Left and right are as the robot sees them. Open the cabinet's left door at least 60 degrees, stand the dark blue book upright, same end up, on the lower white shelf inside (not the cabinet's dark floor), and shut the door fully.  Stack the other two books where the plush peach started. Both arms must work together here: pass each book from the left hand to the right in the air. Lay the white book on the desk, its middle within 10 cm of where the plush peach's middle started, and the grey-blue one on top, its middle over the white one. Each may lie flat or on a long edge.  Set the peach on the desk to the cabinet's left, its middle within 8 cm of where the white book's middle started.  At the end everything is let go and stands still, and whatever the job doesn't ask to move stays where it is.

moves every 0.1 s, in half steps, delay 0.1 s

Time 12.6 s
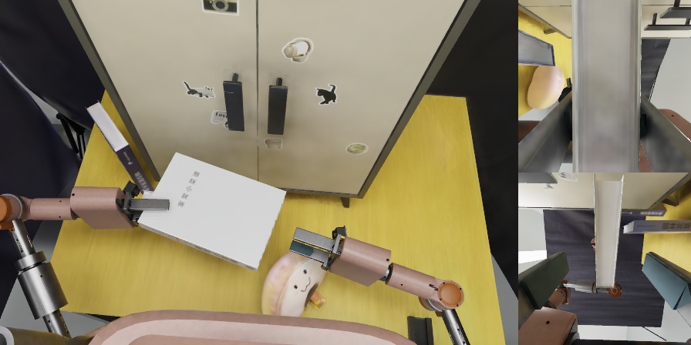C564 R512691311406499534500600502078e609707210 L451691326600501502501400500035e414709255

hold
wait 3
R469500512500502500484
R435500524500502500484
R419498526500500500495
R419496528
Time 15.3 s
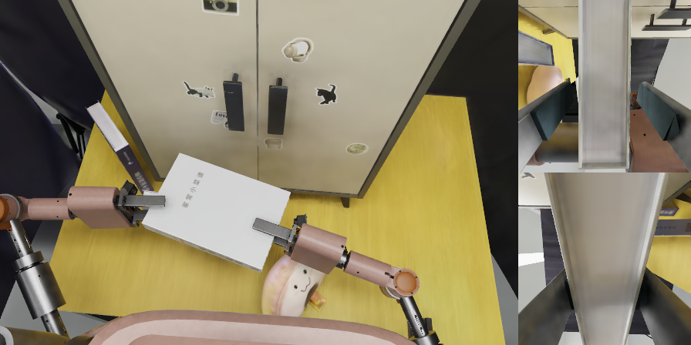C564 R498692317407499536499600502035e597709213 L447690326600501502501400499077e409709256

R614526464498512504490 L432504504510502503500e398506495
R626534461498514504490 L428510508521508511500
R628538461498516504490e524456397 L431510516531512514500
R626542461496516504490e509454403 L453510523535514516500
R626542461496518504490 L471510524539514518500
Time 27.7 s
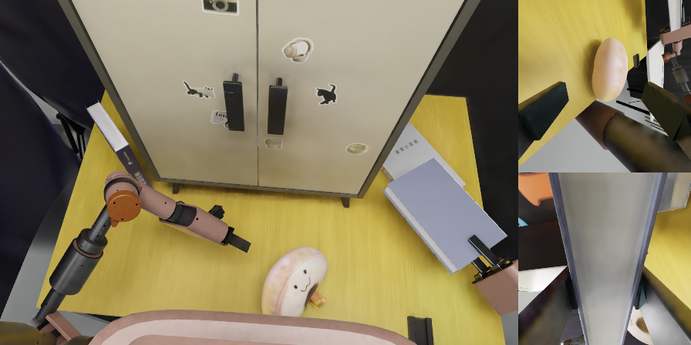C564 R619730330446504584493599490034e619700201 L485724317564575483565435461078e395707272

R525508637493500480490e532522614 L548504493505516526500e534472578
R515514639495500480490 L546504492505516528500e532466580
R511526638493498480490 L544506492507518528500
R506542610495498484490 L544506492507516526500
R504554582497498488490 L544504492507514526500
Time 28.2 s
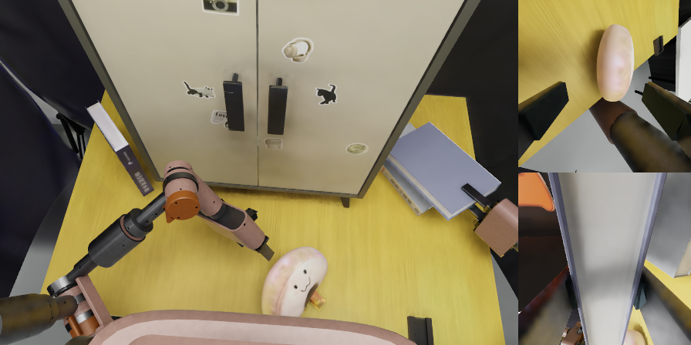C564 R624736363447518583510598485034e626704228 L496725315541589479572454449078e407699289

R503556548 L538502492505512522500e547462552
R499548526 L532500494505510518500e539464546
R499540510 L524502497505510514500
R498530506 L522502495505508512500
R500514502 L512502497502504508500
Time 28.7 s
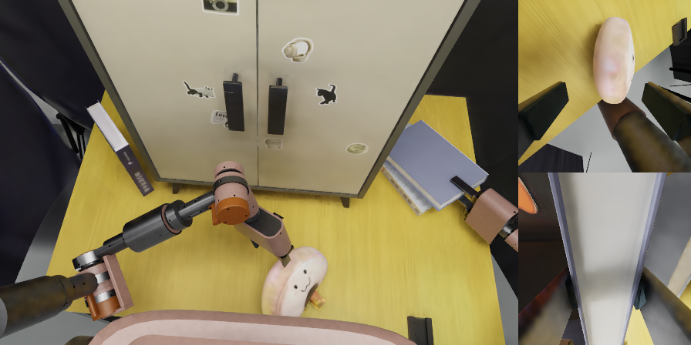C564 R624749369447521582513598483034e625704241 L504726313525595480574468440078e417693298

hold
hold
hold
hold
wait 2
R500500500498500498540 L512514491500498500500
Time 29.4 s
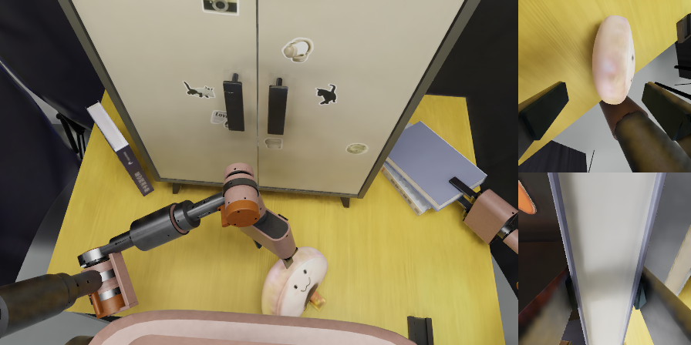C564 R624749369447521582512598483034e625704242 L504726313524595480574469440078e420692298

R500500500498500498540 L523526485500496500500
R498500500500500500534 L527558481
R500502500500500500509 L525586479
R502506498492500494500 L519582481
R502508496485500491500 L515572483
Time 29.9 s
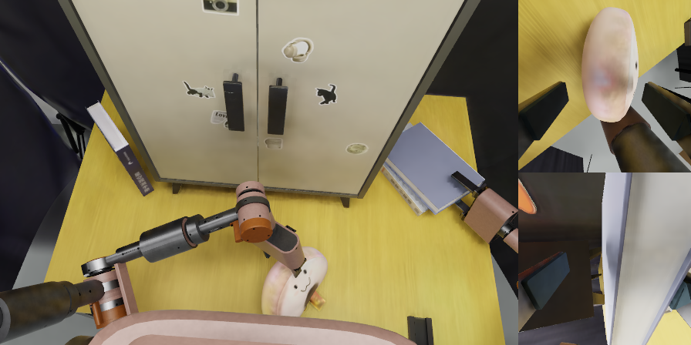C564 R624749370448523582513597481077e626704241 L511741309524595481575469441078e421695293

R504512494481500487500 L511554487e510518465
R506514492477500483500 L509542489e512516465
R505514488475498481500 L508522492498498500460
R507512488477498481500 L502508496498498500460
R511514483477498481500 L498502500500500500460
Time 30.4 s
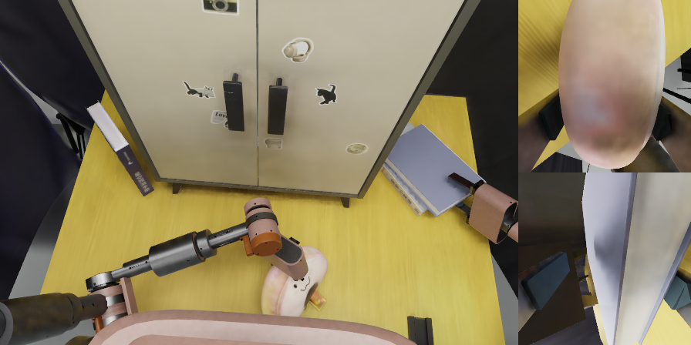C564 R625753367452546575524589461077e633701236 L513749307524595481575469441056e422697288

R515516477475498481500 L500500500500500500460
R526500463483498485500 L500500500500500500460
R533486450491498488500 L500500500500500500460
R527464452500500496500 L482474505500498500490e496506492
R520446461506500500500 L462446508500494500490e486506495
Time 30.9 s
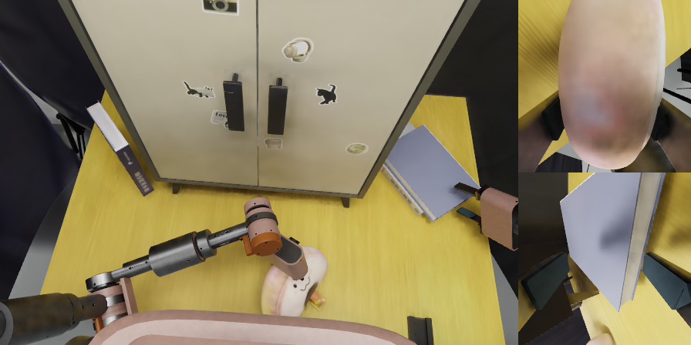C564 R631751358457560568533580451077e641696228 L511748307524595480575469442056e420698288

R488442461514492495500 L423446516498488502490
R460444458521484489500e485500437 L391454524498484502490
R436458459527480485500e467510440 L373470527498482504490
R424468460529478482500 L365478527498480504490
R416476460527478483500 L363486529498478504490
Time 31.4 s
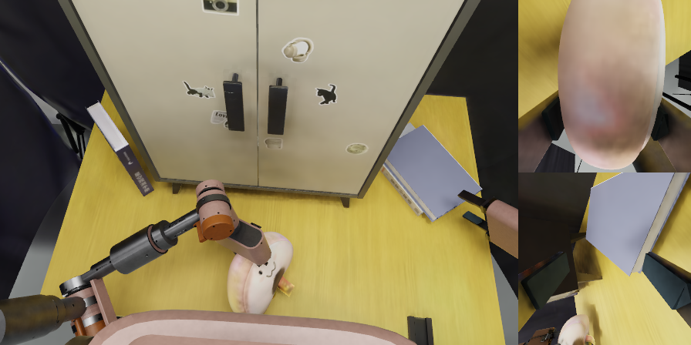C564 R623739349453551572546584471077e640695215 L488738312524596482583471452056e407701286

R414476463527478483500 L363488529498480504490
R414478463527478483500 L361490531498480504490
R416478464529480482500e448512459 L363492531498478504490
R414478463529480484500e442514459 L361494531498476504490
R414478463527478485500 L361494531498476504490
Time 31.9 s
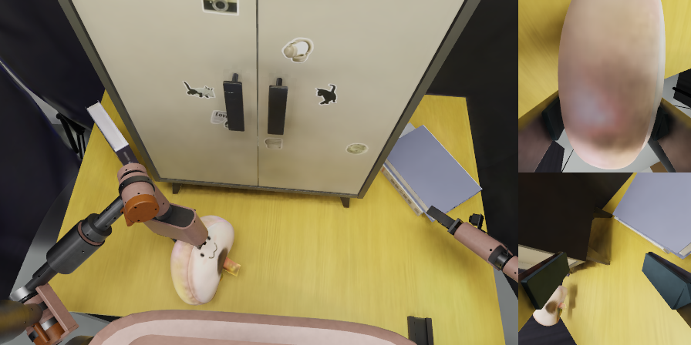C564 R599732339445539574565575508077e629697203 L450735321524596485592473472056e381701281

R418478462527478485500 L363494531498478506490
R416478460529478484500 L361496531498476506490
R416478458529480486500 L364498535500474504490e436488467
R416476456529480486500e442504469 L364500537500474504490e442486467
R418478456529480486500e444504473 L368500543500474502490
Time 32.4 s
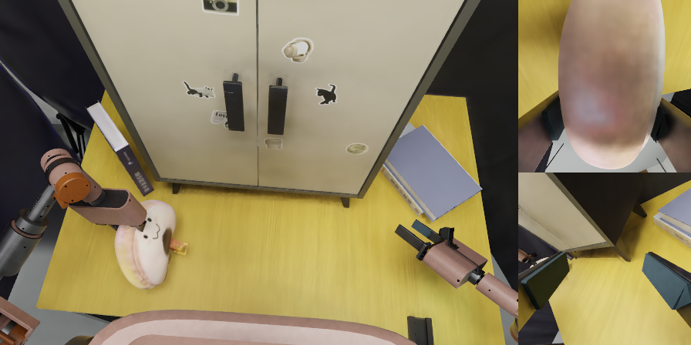C564 R577726329435528571571557542077e617699194 L415734329523597489597476492056e362698274

R420478458531478488500 L369500551502474502490
R420478458529478488500 L373502563504472500490
R420478456531480488500 L380504571506470498490
R419478454531478488500 L388510580508470496490e484486507
R419478454531478488500 L395514590508470494490e493488516
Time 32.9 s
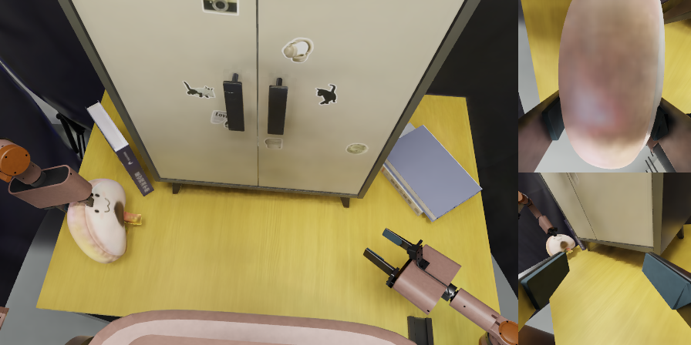C564 R556720317425516564565530570077e606699189 L383736346526597499596475514056e352693271

R424478458531480488500e457500488 L414526583508472492490
R428480460528482491500e459500490 L432538570508478494490
R440482465524484493500 L456546546504486496490
R450486471520486493500 L475546527502492498490
R459488476516488495500 L489538515
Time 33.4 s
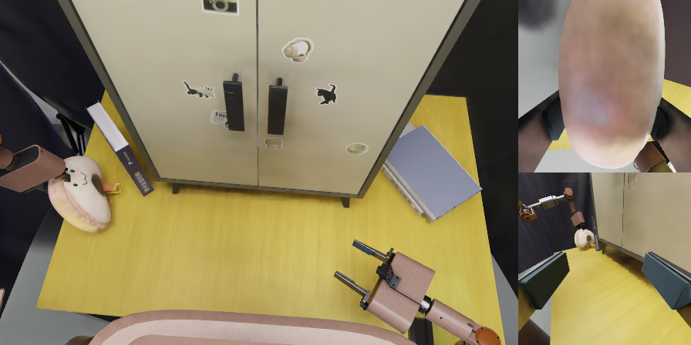C564 R540715308416508554554504584077e600698186 L368745361530595508591469528056e351691275

R465490480514490495500 L497532510
R481494489508496498500 L498516504
R494498496 L500504502
hold
hold
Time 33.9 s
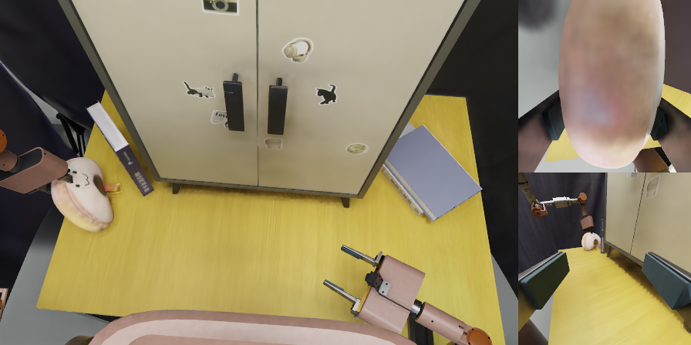C564 R535714305414507551550497586077e598698186 L367749362530595509591469529056e352691275

hold
L500500500500500500523
L500500500500500500523
L500500500500500500515
hold
hold
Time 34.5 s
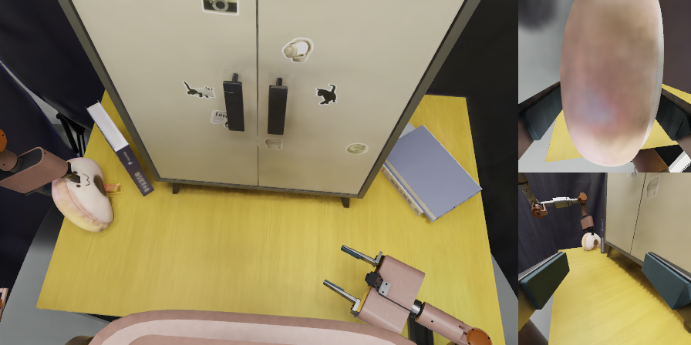C564 R535714305414507551550498586077e598698186 L367749363530595509591469529077e351690276

hold
L492466498
L484430497
L488392505500498500500
L499374510498498500500
L528370529496496502500
L552380539494494502500
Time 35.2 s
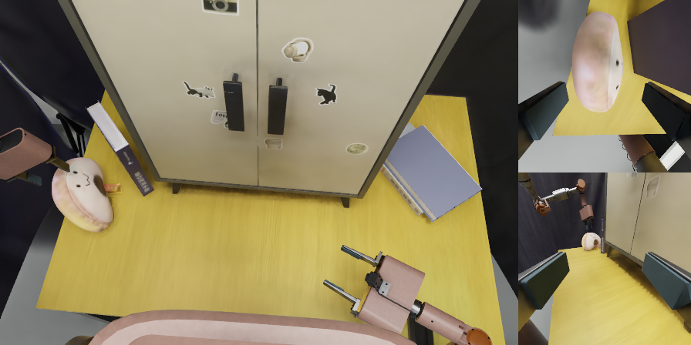C564 R535714305414507551550498586077e598698186 L367727363530595507590470532077e349685282

L579394552494494502500
L593408559492492502500e566462607
L594426569488490509500e578450612
L588440573485486513500
L570470570481482517500
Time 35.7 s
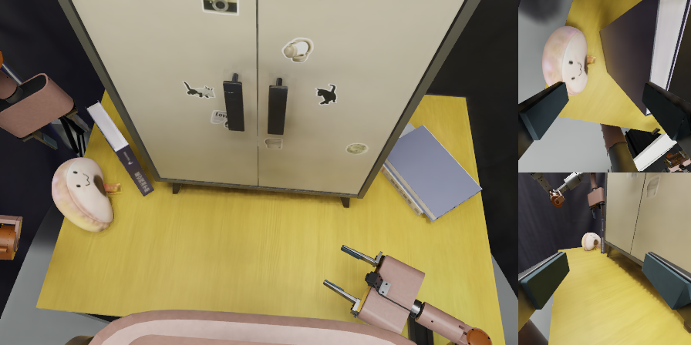C564 R535714305414507551550498586077e598698186 L389702379523597499587480546077e363672309

L556494565479478523500
L541504550481480521500
L532504538487484517500
L517504519492492508500
L506500506
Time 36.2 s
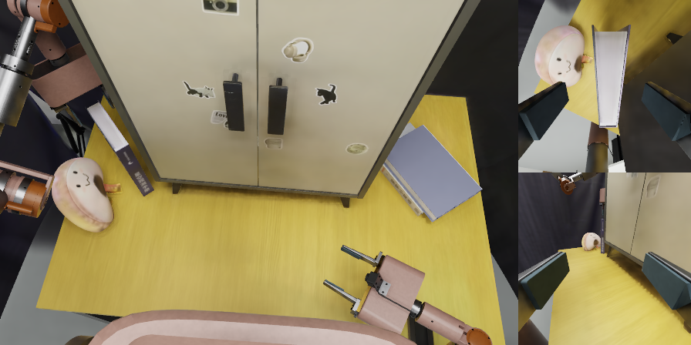C564 R535714305414507551550498586077e598698186 L398702391509599488580500560077e377659324

hold
hold
hold
hold
L502526496500500500491
L504552494500500500491
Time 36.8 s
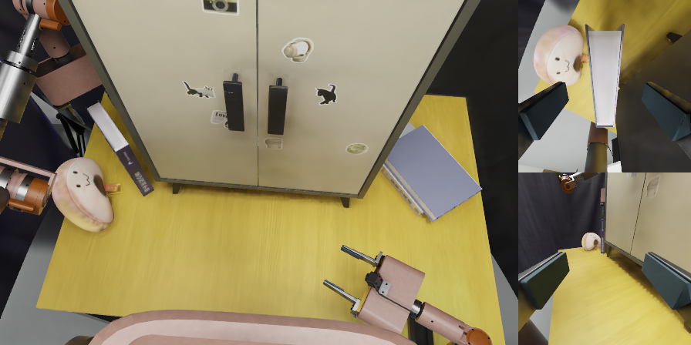C564 R535714305414507551550498586077e598698186 L398703391509599488580499560072e378660324

L506564492
L505564490498498498500
L504550492
L502540494
L502522496500500500460
